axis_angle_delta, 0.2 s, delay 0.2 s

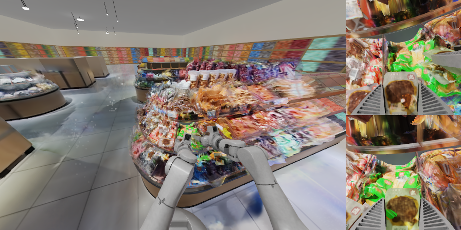R 596 -177 1002, 79 26 -55, 22 -97 -13, 66. L 543 -47 1001, 83 -5 -55, -18 -96 -20, 65. Base. Camera 53 25 1551, 84 -1 -55, 0 -100 1

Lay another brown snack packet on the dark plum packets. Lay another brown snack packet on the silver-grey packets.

right position: -2.0 -0.2 0.5; rotation: -0.60 -0.35 -0.72 3.3; gripper: 6.4
left position: -1.2 1.9 0.2; rotation: -0.94 0.14 -0.32 1.5; gripper: 6.3
base: 0.0 0.0 0.0
